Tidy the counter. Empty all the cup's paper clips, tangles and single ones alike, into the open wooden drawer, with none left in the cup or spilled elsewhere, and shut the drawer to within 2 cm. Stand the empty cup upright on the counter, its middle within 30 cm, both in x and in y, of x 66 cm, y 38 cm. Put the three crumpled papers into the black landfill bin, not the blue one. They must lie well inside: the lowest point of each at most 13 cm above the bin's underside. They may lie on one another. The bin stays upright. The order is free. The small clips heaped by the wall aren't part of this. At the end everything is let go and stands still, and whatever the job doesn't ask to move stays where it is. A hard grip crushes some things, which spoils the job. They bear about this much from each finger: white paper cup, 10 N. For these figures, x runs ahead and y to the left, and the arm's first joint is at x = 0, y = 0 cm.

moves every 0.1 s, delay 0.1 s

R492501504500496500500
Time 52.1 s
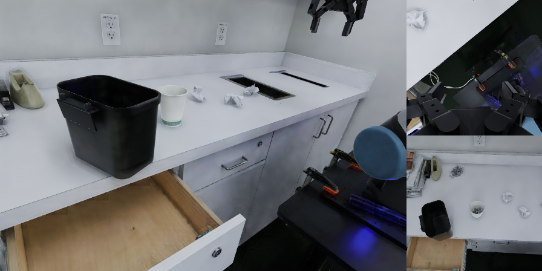C529 R593513432501600495600499502085

R471505514501486500500
R438512525501472501500
R405522527501460501500
R379534519501453501500
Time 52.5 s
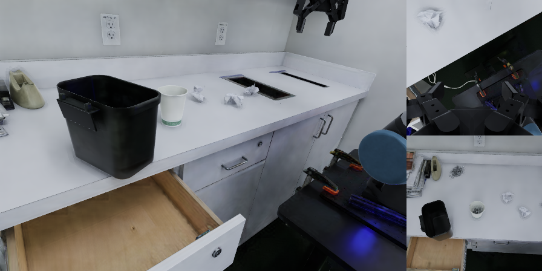C529 R579516438501600497597500523085

R366545501502451501500
R369552484502453502500
R390549473501461501500
R427536476500475500500
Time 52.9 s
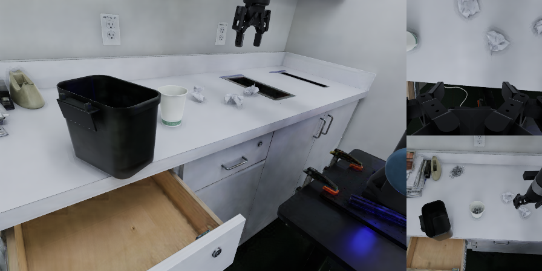C529 R533531439500600500568500573085

R467518486500489500500
R492506495
hold
hold
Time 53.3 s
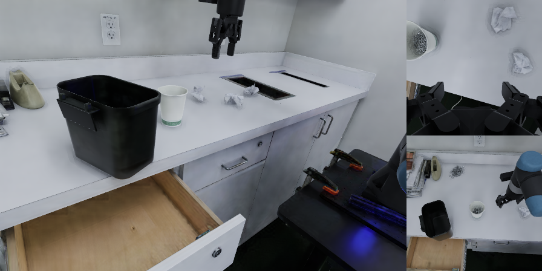C529 R519537434499600500556500583085

hold
R494508510500498499500
R479528538500494499500
R462554571500490500500
R457576592500488500500
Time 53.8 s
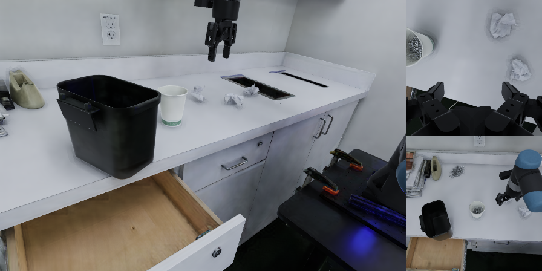C529 R515543442500600500552500585085

R464580589500488500500
R478562565500491500500
R491531532499496500500
R498508509
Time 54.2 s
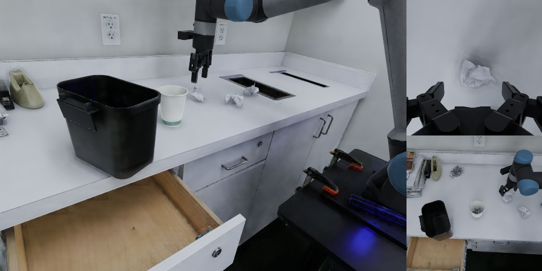C529 R504567470500600500540500592085

hold
hold
R501502501
R501502501
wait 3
R500501500500496500500
R501501499500491500500
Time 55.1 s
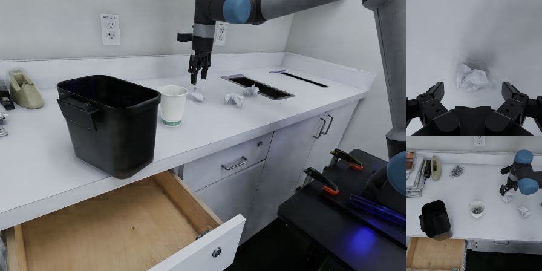C529 R503568471500600500540500592085

R501502498500485500500
R502503497500481500500
R502503497501479500500
R502504496501479500500
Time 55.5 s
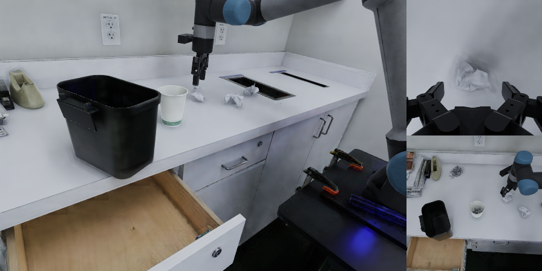C529 R504570470500600499522500597085

R501508497501484500500
R501511497500488500500
R500514498500492500500
R501515497500492500500
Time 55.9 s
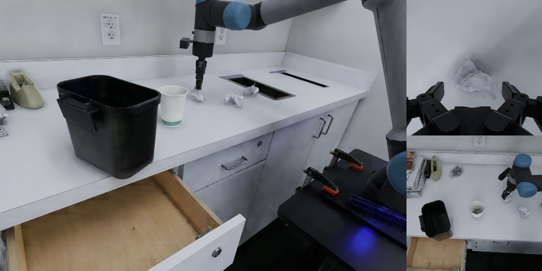C529 R504573470500600500503500600085

R500511498500495500500
R500511498
R500513499
R500517499
